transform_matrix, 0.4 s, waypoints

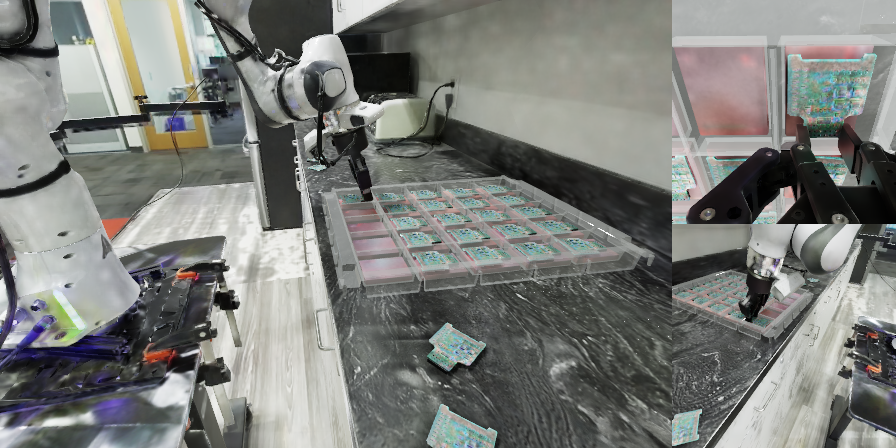R 549 184 30, 27 -4 -96, 10 99 -1, 29. Camera 334 -521 324, 17 88 -45, 98 -21 -3
matrix: -0.957 0.103 0.270 0.549 0.096 0.995 -0.040 0.184 -0.272 -0.012 -0.962 0.030; gripper: 0.029

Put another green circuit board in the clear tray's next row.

matrix: -0.957 0.104 0.270 0.548 0.097 0.995 -0.039 0.184 -0.273 -0.011 -0.962 0.032; gripper: 0.044
